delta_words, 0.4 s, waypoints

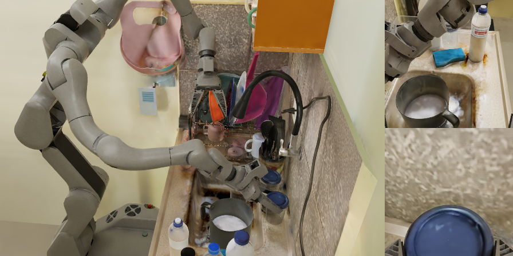R 308 1039 1031, 73 67 12, 16 1 -99, 87. L 64 804 1262, 1 64 -77, -100 0 -1, 119. Camera 1246, 0 56 83, 100 0 0

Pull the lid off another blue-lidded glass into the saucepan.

R left 1 up 12 away 1 tipaway 0 close 41 L right 0 tipaway 0 open 1
